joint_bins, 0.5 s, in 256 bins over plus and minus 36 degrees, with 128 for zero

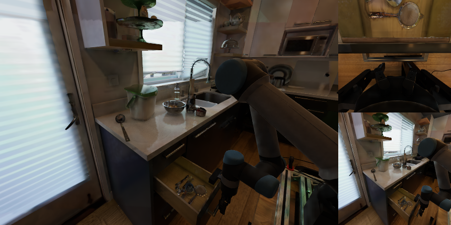R joints -192 -29 143 -200 -90 -12, 322 64 -232, -6 0 -100, 0 -100 0, 64. Camera 238 585 432, 62 -69 -37, -74 -67 2

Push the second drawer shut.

129 126 124 134 128 129 192
